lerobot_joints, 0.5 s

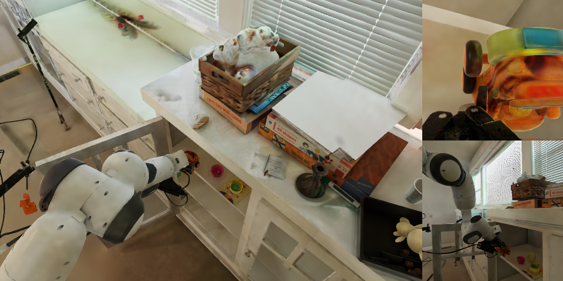R joints -10 53 24 -111 23 209 -37, 730 99 88, 70 12 -71, -16 99 1, 66. Camera 204 -373 1081, 54 34 -77, 53 -85 0
{"j1.pos": -10.1, "j2.pos": 53.1, "j3.pos": 24.2, "j4.pos": -110.7, "j5.pos": 23.1, "j6.pos": 208.8, "j7.pos": -37.3, "grip.pos": 76}

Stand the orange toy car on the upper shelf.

{"j1.pos": -1.8, "j2.pos": 63.9, "j3.pos": 15.5, "j4.pos": -88.0, "j5.pos": 27.0, "j6.pos": 199.7, "j7.pos": -33.8, "grip.pos": 32}
